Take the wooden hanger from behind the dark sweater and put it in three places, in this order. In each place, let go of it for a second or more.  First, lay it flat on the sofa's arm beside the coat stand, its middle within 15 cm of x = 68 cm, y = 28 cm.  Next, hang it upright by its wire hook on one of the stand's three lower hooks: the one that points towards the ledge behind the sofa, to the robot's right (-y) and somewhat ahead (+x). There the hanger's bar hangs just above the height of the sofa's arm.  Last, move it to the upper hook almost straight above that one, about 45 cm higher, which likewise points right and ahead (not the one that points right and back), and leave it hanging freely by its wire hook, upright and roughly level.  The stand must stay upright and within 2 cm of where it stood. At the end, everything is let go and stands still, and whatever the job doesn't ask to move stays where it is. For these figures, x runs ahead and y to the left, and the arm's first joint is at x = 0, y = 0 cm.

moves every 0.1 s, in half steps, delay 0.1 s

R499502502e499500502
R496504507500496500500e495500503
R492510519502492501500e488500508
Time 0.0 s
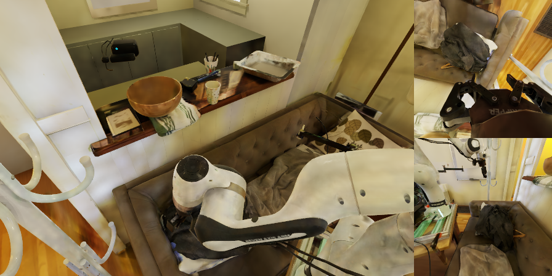C543 R480676340488598516435504424087e598578298

R486516533502486501500e480500515
R482522547503482500500e472500521
R479530563504476501500e466500529
R474536575504472501500e458502535
R471540585507466501500e451504543
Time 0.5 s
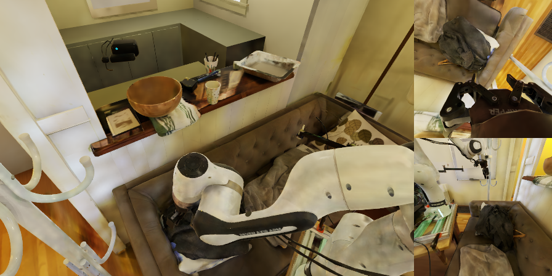C543 R477680347485598516443504418087e594579301

R471546595510464500500e448506550
R469550604510460500500e444510558
R468556611512456502500e441512565
R470562618513454500500e438516571
R475568625514452501500e437522575
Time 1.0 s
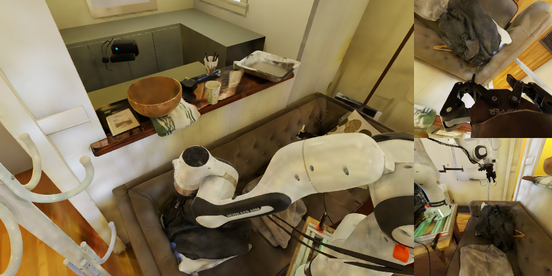C543 R474689363480596517461508408087e587580309

R479574626516448500500e438526581
R485578628518446500500e441532586
R491582633520446501500e446536593
R498586634523446501500e452542598
R505590632523444501500e455548601
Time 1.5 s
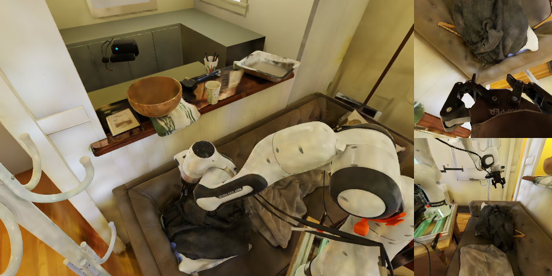C543 R473703386473594520490518402087e578584323

R512592630524444499500e461552603
R519594627527444499500e469558604
R529596625530444499500e476562605
R537598622530446499500e481566604
R546598616531446497500e488570602
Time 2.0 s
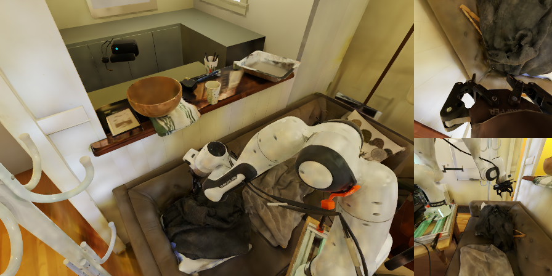C543 R479720409466591525523533408087e572593341

R552598610532448496500e494574599
R555596603534450494500e500576594
R560594594534452494500e506578590
R562590585534454494500e511578584
R566586578532456496500e516578578
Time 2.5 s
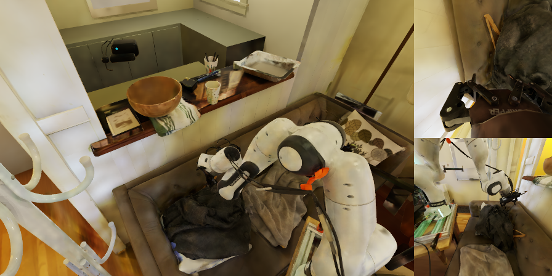C543 R494740429460586531552549430087e573606359

R563582568534458494500e520578573
R562576560534462494500e525576567
R559570549531466494500e526572560
R556564542528468495500e528570554
R553558536528472495500e527566549
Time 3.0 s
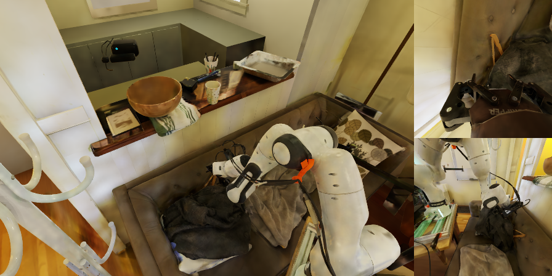C543 R506753438456582537567557452087e576618370

R551552532525474495500e525560542
R545546527524476494500e523554535
R539538522521480494500e520548529
R529530519517482496500e518540522
R521522515515486497500e514532517
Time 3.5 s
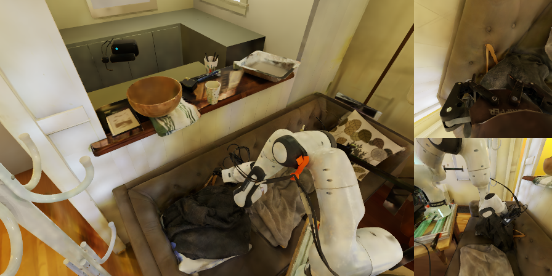C543 R517763442454578542575559471087e580627377

R514514511511490499500e508524512
R507508511508492499500e506516508
R501502508506494499500
R501500508
R499498507
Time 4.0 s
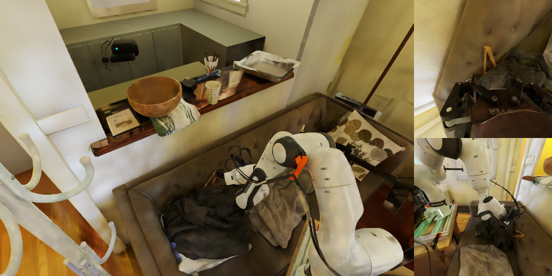C543 R519765443453577543576560475087e582630378

R501498506
R502500504
R503502503
hold
hold
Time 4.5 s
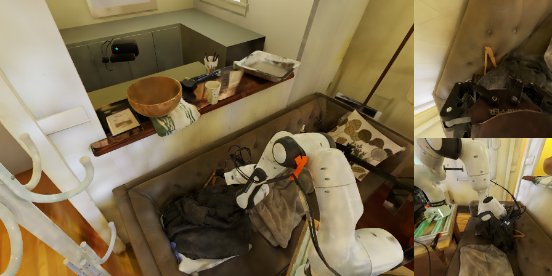C543 R519765443453577543577560477087e582631378

hold
hold
hold
R488514511500502500460
R476530519500502500460
R466546529500502500460
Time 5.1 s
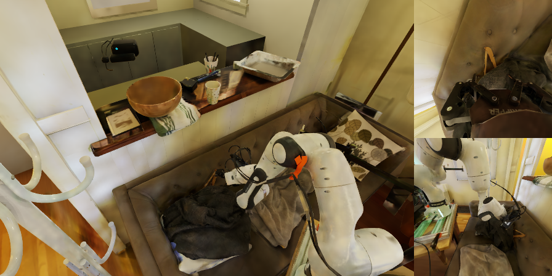C543 R518766445452576544576560478075e581633379

R459556531498502499460
R456562534498502499464
R455564538498504499473
R456564541498504499482
R456564541498506499492
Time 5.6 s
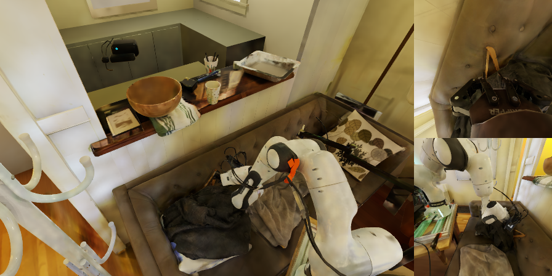C543 R512775450452576544577561479029e579643381

R457560540498506499500
R458554535498506499500
R466544529
R470538524
R475532521
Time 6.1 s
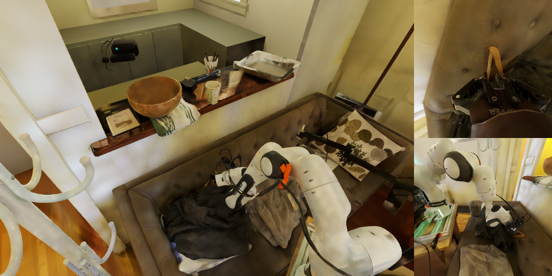C543 R507782454452576545577561479030e575652382

R479528519497506500500
R483522514497506500500
R484520510496506499500
R482522509496504499500
R482522509496504499500
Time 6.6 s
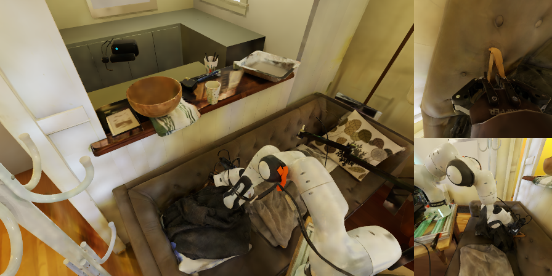C543 R505786457452575546576561479030e575658382

R482522509496504499500
R485518506496504499500
R486514504
R489510501
R490508500
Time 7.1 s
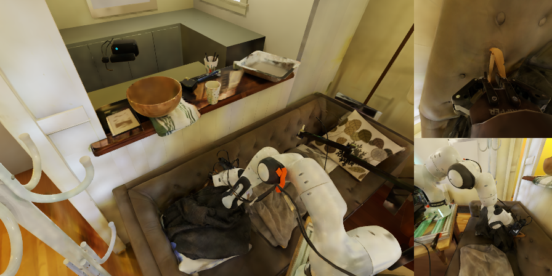C543 R504788459452575546576561479030e574660382

R491506498
R491506498496504499500
R491504498
R494502498
hold
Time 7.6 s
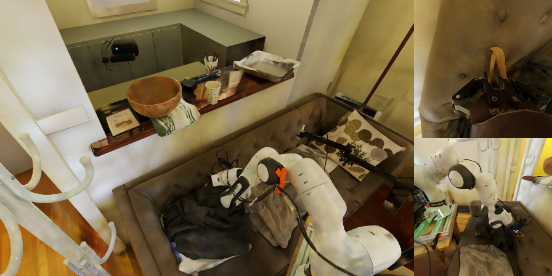C543 R502789458453576545576561477030e573661381

hold
R504500501
hold
hold
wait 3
R502502501500500500470
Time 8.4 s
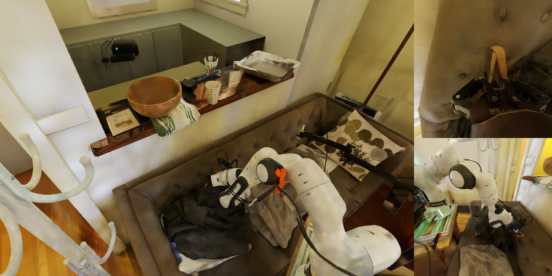C543 R502789458453576545576560477030e573661381

R500504503500500500470
R499504502500500500473
R499502502500500500482
R499502502500500500489
R497502500500500500490
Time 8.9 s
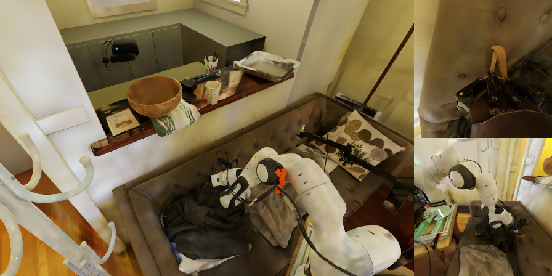C543 R503789458454576545576560476010e573660381

R497502500500500500490
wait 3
R503498497
R506494492
R509490489
R513484485
R515470489
R515456492
R517442496
R517430498
R517416501
R514406501
R512376517
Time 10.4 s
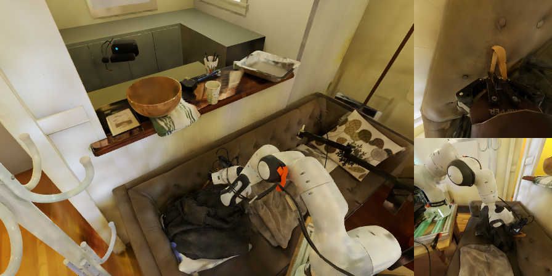C543 R504785459454577545577560476010e574656381

R509346533
R508354538505500504490
R511364525
R514380509
R512380502
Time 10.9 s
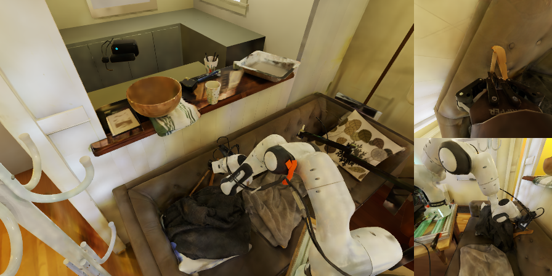C543 R504764468454575547576561477010e578642381

R513372500
R512362492
R514352483
R514344467
R514338455
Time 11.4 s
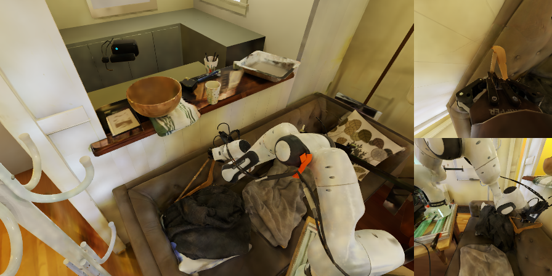C543 R503744472453575547576562478010e584629378

R518334444494500498490
R520332441495500496490
R523332438495500496490
R525334438497502495490
R527338439497502495490
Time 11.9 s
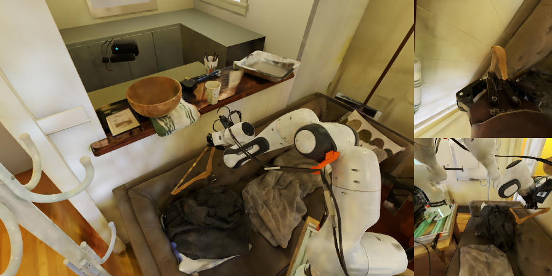C543 R501715469451574546575563478010e592611369

R529342441497502495490
R529392449497504495490
R529440459497504495490
R525484466497504495490
R519502471
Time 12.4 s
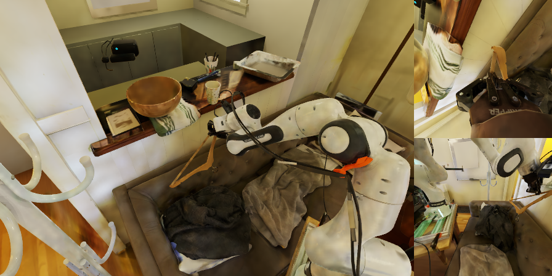C543 R503691465452575545576562479010e599598358

R516502477
R515496482
R511492486
R509488489
R505490494
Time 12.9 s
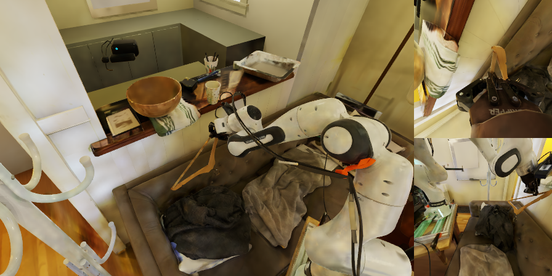C543 R504692462453576544576560477010e599597356

R503494497
hold
hold
R497502503
R496502505
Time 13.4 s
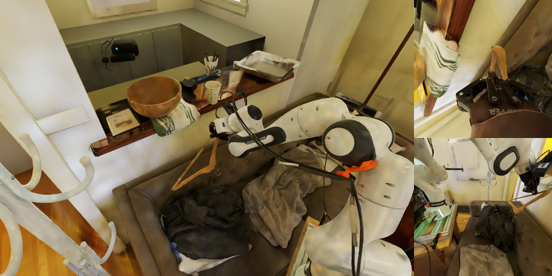C543 R505691461454577545576560476010e599595354

R496502505
R496502505
R496502505
R496502505
R496502505
R496502505
R496502505
R496500505
R497500503
R497498503
R497498503
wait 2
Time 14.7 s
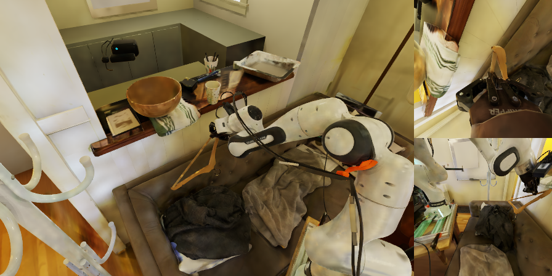C543 R505692461453576545576561476010e599595355

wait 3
R496504471487508500490
R492506441473518501490
R489508413462528502490
R492506397455532501490
R502506388454536499490
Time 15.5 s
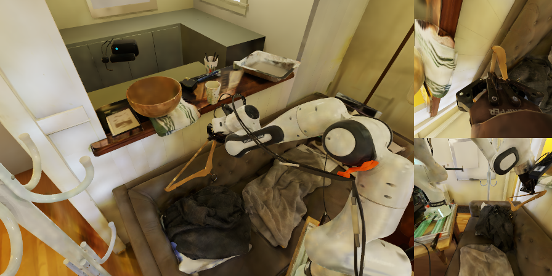C543 R501693456453580538572559464010e598595353

R510508384454536496490
R516512383455538494490
R519516383455538494490
R523512415468530494490
R525514417468530494490
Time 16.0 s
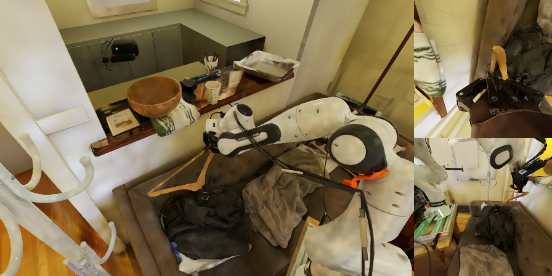C543 R496695435458588521560545434010e595590346

R523516413464532493490
R523514428472526493490
R520516423472528493490
R516520415468530492490
R519518427472526493490
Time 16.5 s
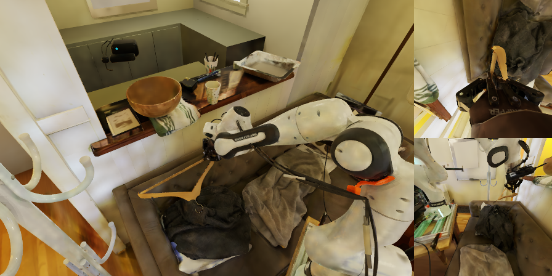C543 R496698425460591511550532420010e594587342

R515520422471528494490
R513522415468530494490
R516518427475526492490
R515524422472526493490
R515528416468530492490
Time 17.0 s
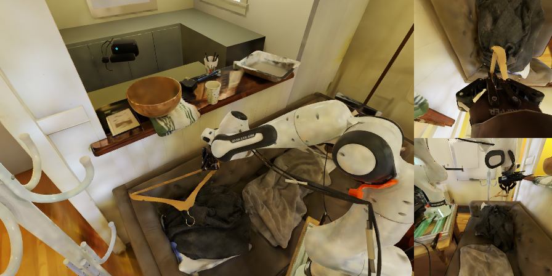C543 R494702412460592499537516409010e593587340

R516524427474526491490
R513528422472526493490
R509532417470528493490
R512526426472524493490
R510532422471526491490
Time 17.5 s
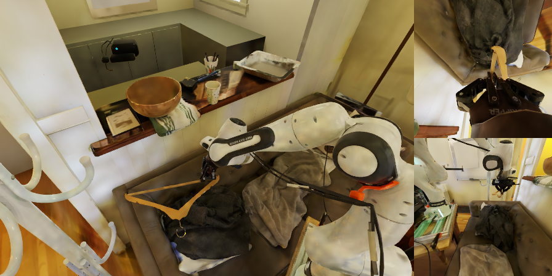C543 R493707399460591488523497403010e592586339

R506536417470528493490
R506532427473524495490
R503538422470526496490
R502542419467528496490
R502538429470524496490
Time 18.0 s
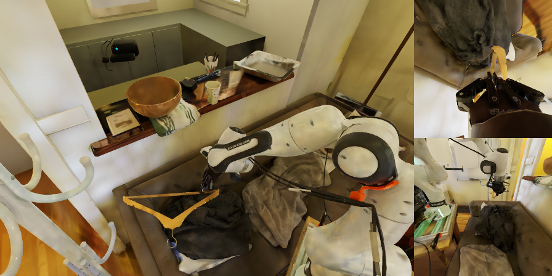C543 R492713386459589478508480402010e591587340

R499544426471524497490
R493548424473524498490
R492544431477522496490
R489554431481516497490
R485560433487514497490
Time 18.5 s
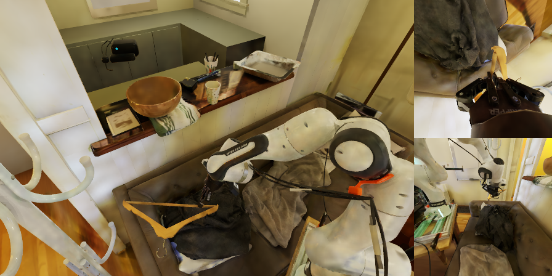C543 R490720374456584468496463407010e591589345

R484566435491510498490
R492554450494508498490
R493550458495506496490
R496544468497506497490
R497540472
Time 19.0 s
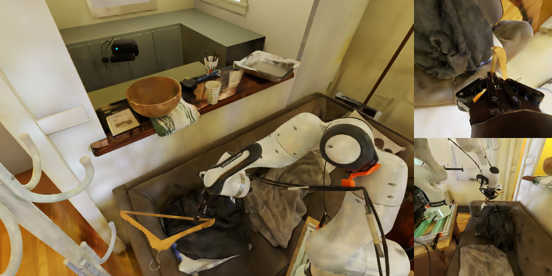C543 R486730364455583466492458409010e589595352

R499536473
R502532476
R504528480
R504524483
R506520484
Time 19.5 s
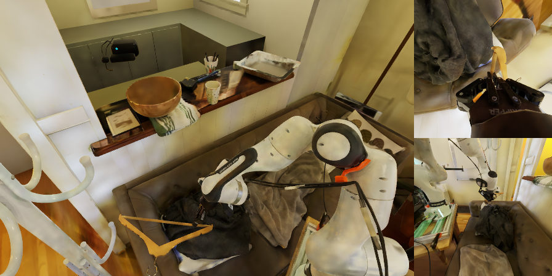C543 R484735360454582466492458410010e587599357

R506520484
R506520484
R507516488
R510512490
R511508493
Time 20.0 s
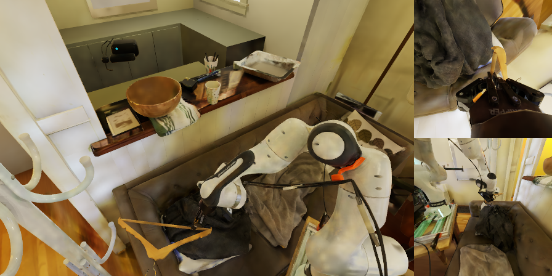C543 R483738358454582466491457410010e585601359

R511504496
R513504497
R513504497
R513504497
R510502498
R507498498
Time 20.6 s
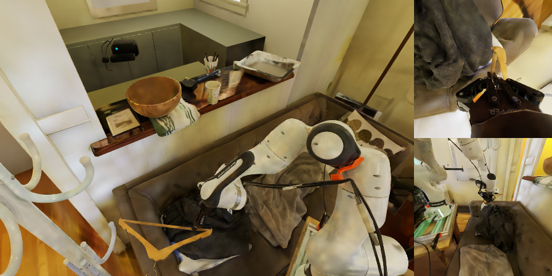C543 R484739357455582466491457410010e585601359

R506496499
R504496501
R503496503
R502496501
hold
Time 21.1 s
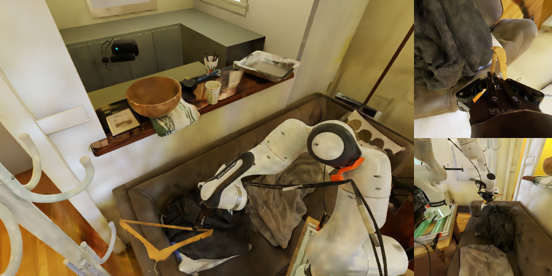C543 R484739357455583466490458410010e585601358

hold
hold
hold
hold
R486522486
R470546473497498500490
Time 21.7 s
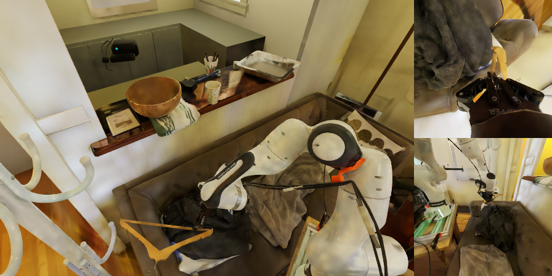C543 R485739357455583467490459410010e584600358

R468546473
R452558468
R443564471495502503490
R447558479493502505490
R450560482493502505490
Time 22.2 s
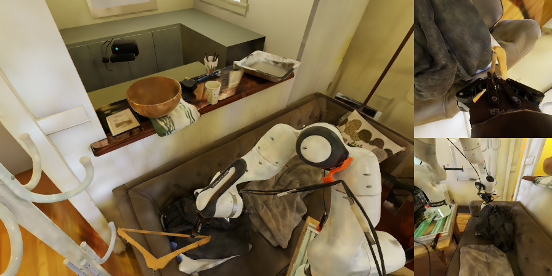C543 R481746351458584466490459409010e578605360

R455560486495502506490
R459556490496502505490
R468554492
R474550497
R480544499
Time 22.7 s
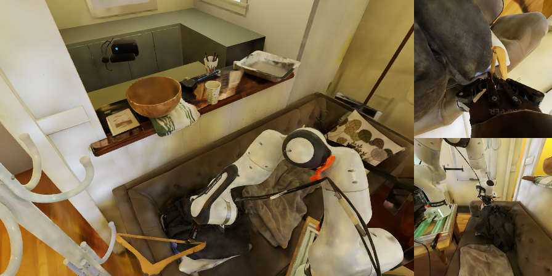C543 R476754348457583465489456411010e572613365

R483536502
R483534502
R486534501501496506490
R486536501501496506490
R487538500501496506490
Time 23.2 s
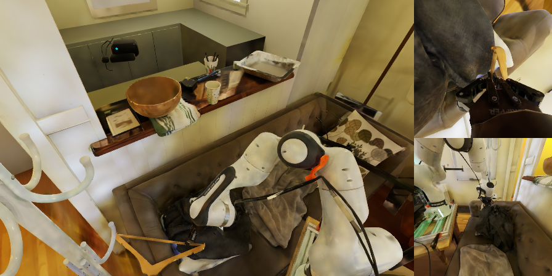C543 R475758348457583465488456411010e571617367

R487534500501496506490
R487528500501496506490
R487522500502496504490
R487520500502496504490
R487518500502496504490
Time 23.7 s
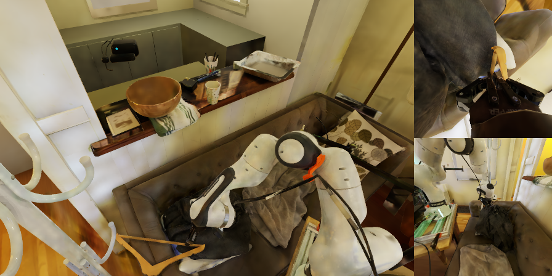C543 R475760348456583465488456411010e570619368

R490518500
R491516498
R494514501
R496508499
hold
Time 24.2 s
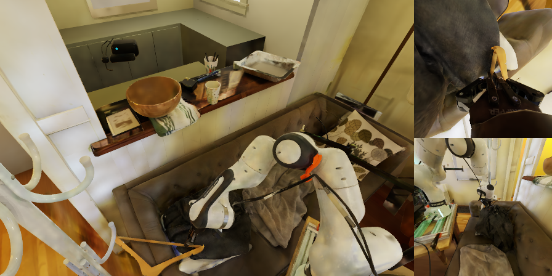C543 R474762348456582465490456411010e570621369

hold
R502494501
R502494501
R503494500
R503494500
R503494500
R503494500
R503494500
R503494500
R503494500
R504496498
R503496497
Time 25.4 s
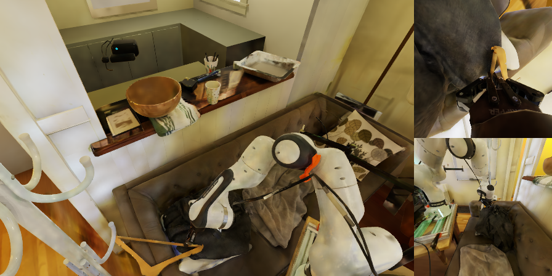C543 R473762349455582465490457410010e570622370

R504498495
R504498495
R504498495
R503498497
hold
hold
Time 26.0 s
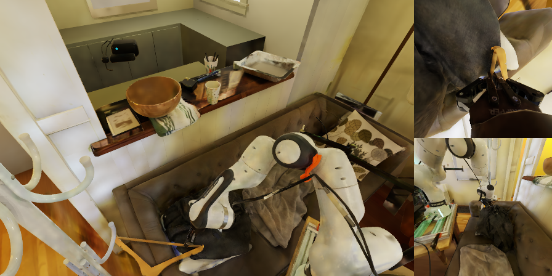C543 R474762348456582465490457410010e570622370

hold
hold
R500500500498500499523
R500500500498500499523
R500500500500500500523
R499502502500500500515
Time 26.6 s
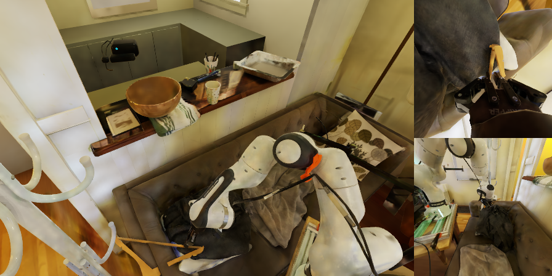C543 R474762348456582464491456411027e570622370

R500504500500502500506
hold
hold
hold
hold
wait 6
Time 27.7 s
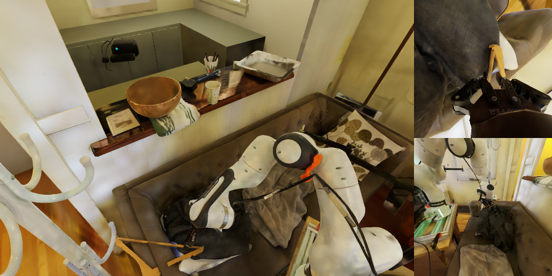C543 R474762348456582465490456411034e570621369

hold
hold
R506476508
R517450517
R522430521
